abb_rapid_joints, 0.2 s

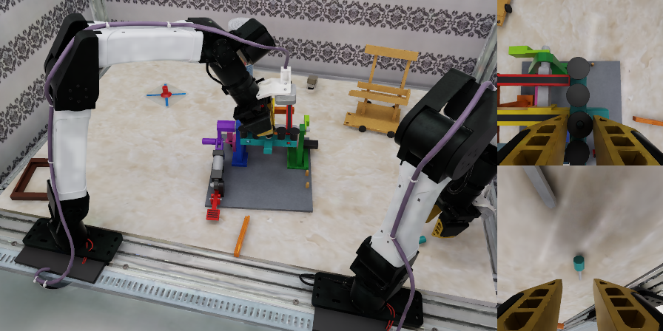R joints -40 93 56 -66 -6 21, 171 -423 53, -12 23 -97, -88 -47 0, 29. L joints -44 107 94 -51 17 32, 278 -57 164, 8 -50 -87, -99 -14 0, 23. Camera -433 -181 755, 69 17 -70, 23 -97 -1
T_ROB_R: MoveAbsJ [-40.0,93.1,56.1,-66.5,-6.2,20.6], vmax, fine, tool0;
T_ROB_R: g_MoveTo 28.5;
T_ROB_L: MoveAbsJ [-43.8,107.4,94.1,-50.8,17.3,32.1], vmax, fine, tool0;
T_ROB_L: g_MoveTo 22.8;

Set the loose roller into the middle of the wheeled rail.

T_ROB_L: MoveAbsJ [-43.7,107.7,93.7,-50.6,17.2,31.8], vmax, fine, tool0;
T_ROB_L: g_MoveTo 0.0;
